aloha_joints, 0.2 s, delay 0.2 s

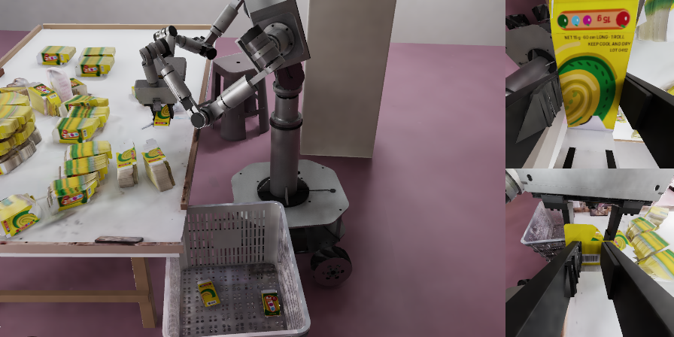R joints 158 -98 -95 -77 43 78 -36, 532 120 269, 14 81 -57, 98 -18 0, 22. L joints 20 93 -82 -91 -40 125 -140, 539 169 218, -11 -32 -94, 98 -19 -5, 54. Base. Camera 420 1973 1178, -10 -82 -56, -99 12 0
[0.344, 1.630, -1.434, -1.589, -0.706, 2.189, -2.442, 0.75, 2.752, -1.707, -1.654, -1.347, 0.751, 1.354, -0.627, 0.31, 0.000, 0.000, 0.000]

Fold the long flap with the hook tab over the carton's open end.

[0.344, 1.630, -1.434, -1.589, -0.706, 2.190, -2.442, 0.73, 2.767, -1.720, -1.659, -1.316, 0.742, 1.334, -0.627, 0.29, 0.000, 0.000, 0.000]
